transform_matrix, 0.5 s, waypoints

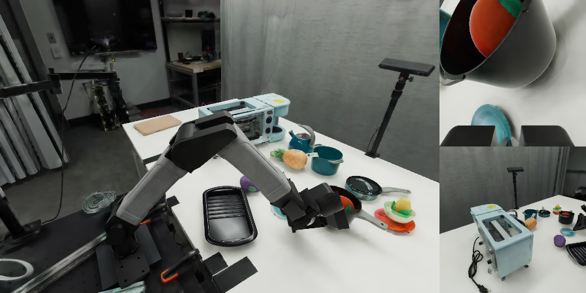R 472 -154 19, 69 28 -66, -33 -69 -64, 2. Camera 15 -458 564, 46 74 -49, 84 -54 -3
matrix: 0.639 -0.330 0.695 0.472 -0.663 -0.694 0.281 -0.154 0.390 -0.640 -0.662 0.019; gripper: 0.002

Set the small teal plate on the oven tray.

matrix: 0.638 -0.334 0.694 0.397 -0.663 -0.696 0.274 -0.099 0.392 -0.635 -0.666 0.122; gripper: 0.000
